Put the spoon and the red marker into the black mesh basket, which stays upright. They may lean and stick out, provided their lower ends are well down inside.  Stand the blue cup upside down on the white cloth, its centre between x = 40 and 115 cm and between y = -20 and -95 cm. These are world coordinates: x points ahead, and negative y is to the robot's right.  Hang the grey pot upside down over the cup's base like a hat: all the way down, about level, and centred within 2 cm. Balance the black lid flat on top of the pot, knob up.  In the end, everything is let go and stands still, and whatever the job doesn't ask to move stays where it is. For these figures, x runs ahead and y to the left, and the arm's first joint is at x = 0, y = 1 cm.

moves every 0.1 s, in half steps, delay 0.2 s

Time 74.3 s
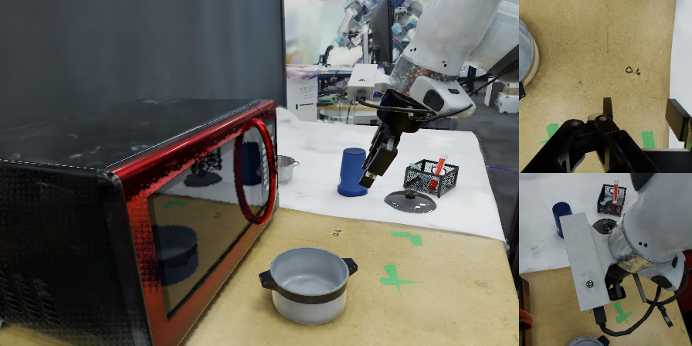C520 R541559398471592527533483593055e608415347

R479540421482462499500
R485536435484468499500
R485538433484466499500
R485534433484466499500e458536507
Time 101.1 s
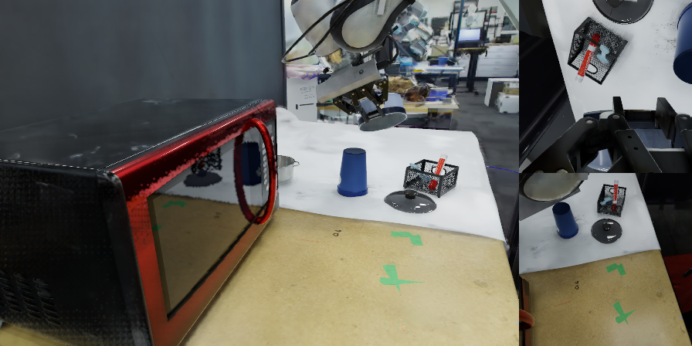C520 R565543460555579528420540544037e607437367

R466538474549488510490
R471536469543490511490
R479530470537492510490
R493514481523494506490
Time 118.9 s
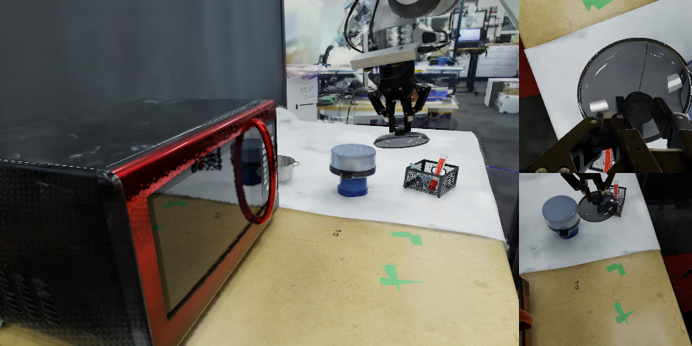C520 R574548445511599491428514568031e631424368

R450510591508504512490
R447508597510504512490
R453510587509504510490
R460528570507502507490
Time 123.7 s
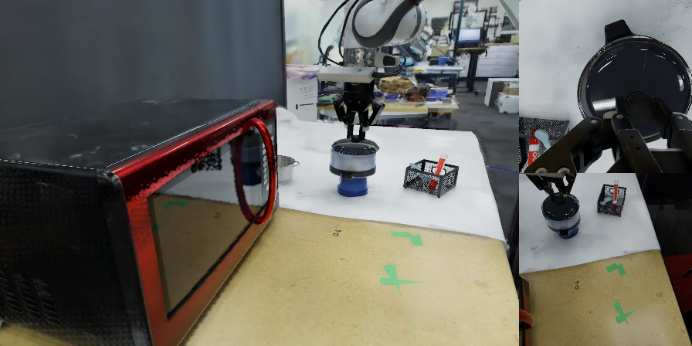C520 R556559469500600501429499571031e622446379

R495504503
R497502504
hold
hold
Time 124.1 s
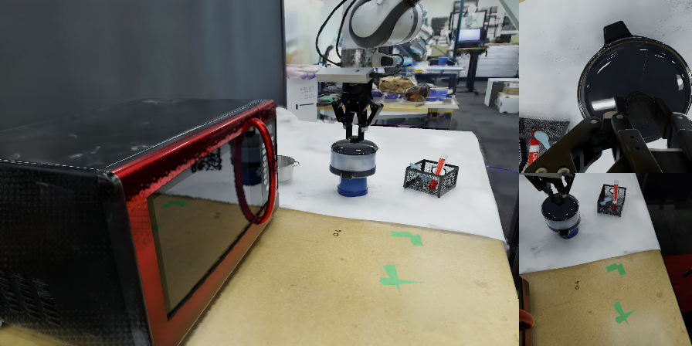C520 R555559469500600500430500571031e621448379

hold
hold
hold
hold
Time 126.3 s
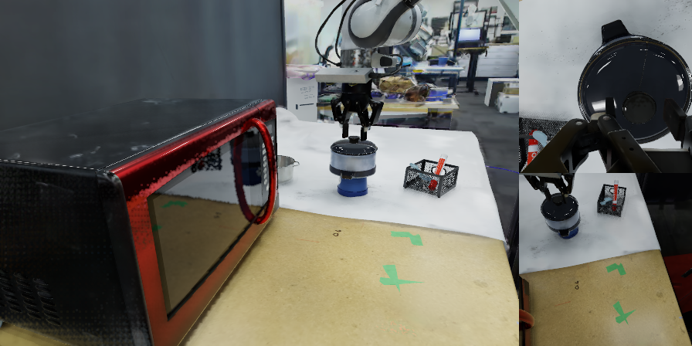C520 R555559470500600500430500571050e621448379

R501346492
R502384488
R502436486495500505500
R500482486493500505500
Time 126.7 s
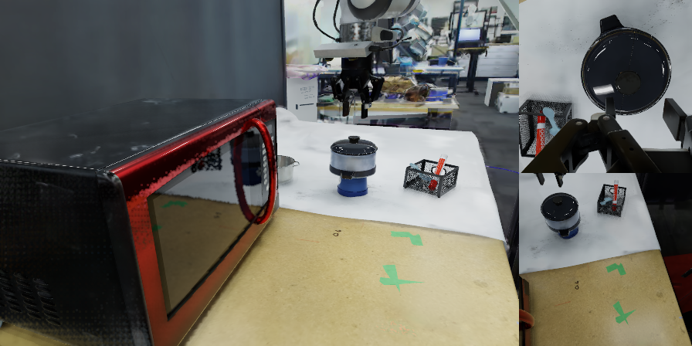C520 R555542471502600502430500571050e621441377

R500510486493500505500
R498516488493500507500
R495512491493500507500
R494506497495500507500
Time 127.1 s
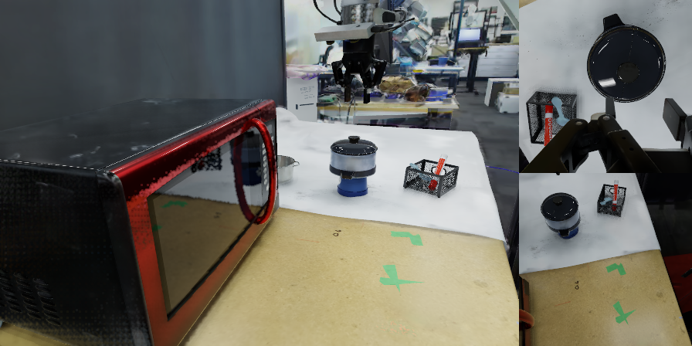C520 R556535470503600502430501571050e622437375

R494502501497498506500
R493502503
R493502503
R493504503
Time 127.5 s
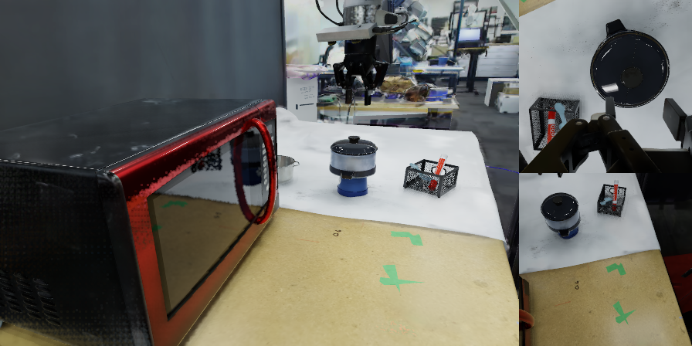C520 R556536469501600500431501572050e623437375

R495502503
R497502506
R497500506
R497498508
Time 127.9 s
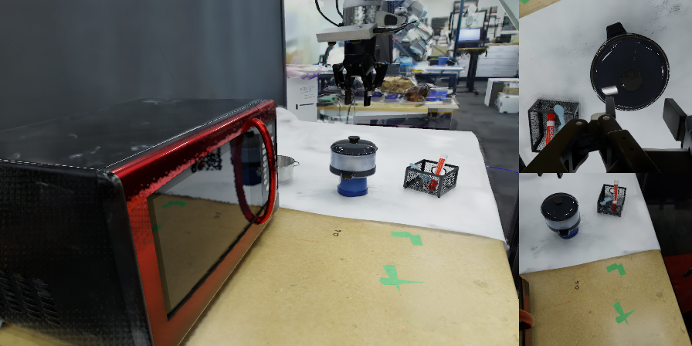C520 R556537468501600499430501571050e623437375

R497498506
R497500506
hold
hold
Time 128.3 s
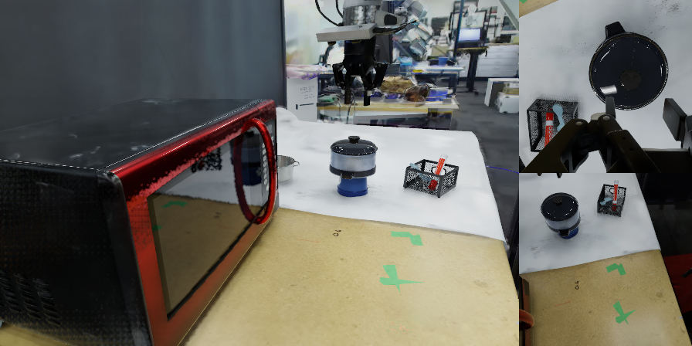C520 R556536469500600499430501571050e623438375

hold
hold
hold
hold
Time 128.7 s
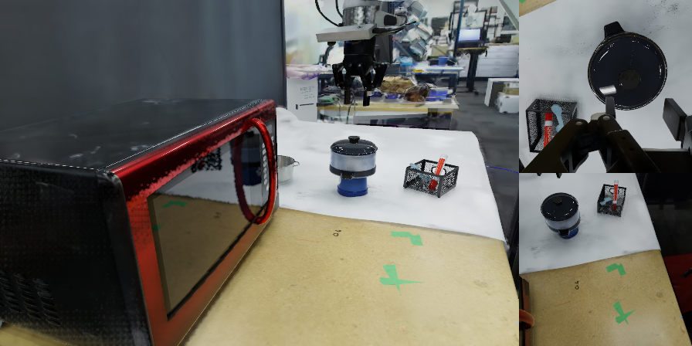C520 R555537469500600499430501571050e623438375

hold
hold
hold
hold
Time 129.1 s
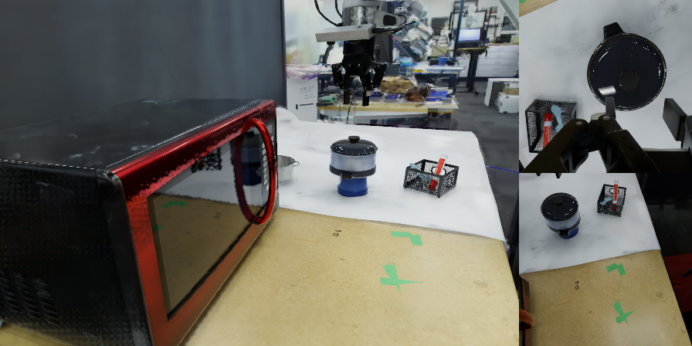C520 R555537469500600499430500571050e623438375

hold
hold
hold
hold
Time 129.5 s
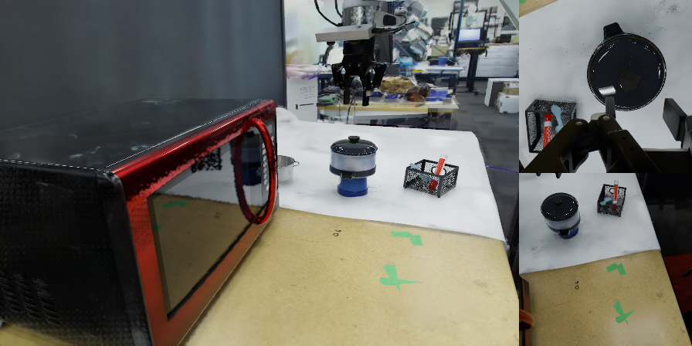C520 R555537469500600499430500571050e623438375

hold
hold
hold
hold
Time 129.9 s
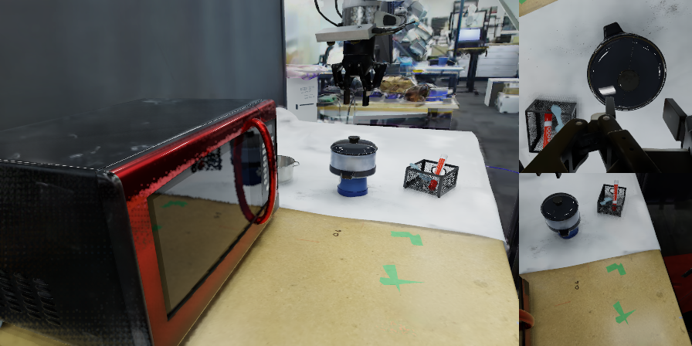C520 R555537469500600499430500571050e623438375

done
